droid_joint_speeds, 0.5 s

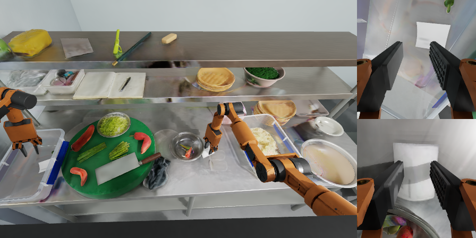R joints 148 -96 -92 -25 -1 83 72, 566 -204 17, 0 1 -100, -91 -41 -1, 34. L joints -122 -57 118 -74 -29 103 -40, 487 657 144, -13 24 -96, 46 -84 -28, 34. Torso joints 54. Base. Camera 58 1 853, 66 -4 -75, -3 -100 2

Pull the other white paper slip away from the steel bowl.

[-0.14, 0.01, -0.05, -0.29, 0.03, 0.14, -0.21, 0.51, -0.04, 0.00, 0.00, -0.05, -0.02, 0.09, -0.02, 0.51, 0.000, 0.000, 0.000, 0.002]
